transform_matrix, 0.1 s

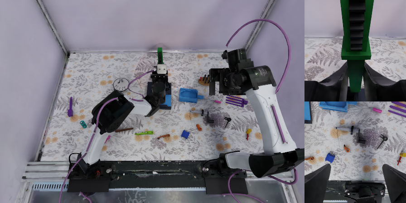R 258 -268 280, 54 0 -84, 0 -100 0, 87. L 466 -28 164, 99 -7 9, -7 -99 7, 22. Camera -192 20 958, 51 0 -86, -1 -100 0
right matrix: 0.845 0.004 0.535 0.258 0.004 -1.000 0.002 -0.268 0.535 0.001 -0.845 0.280; gripper: 0.087
left matrix: -0.090 -0.074 0.993 0.466 0.075 -0.995 -0.067 -0.028 0.993 0.069 0.095 0.164; gripper: 0.022

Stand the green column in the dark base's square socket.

right matrix: 0.845 0.004 0.535 0.258 0.004 -1.000 0.001 -0.267 0.535 0.001 -0.845 0.280
left matrix: -0.042 -0.080 0.996 0.463 0.029 -0.996 -0.079 -0.027 0.999 0.026 0.044 0.183; gripper: 0.011
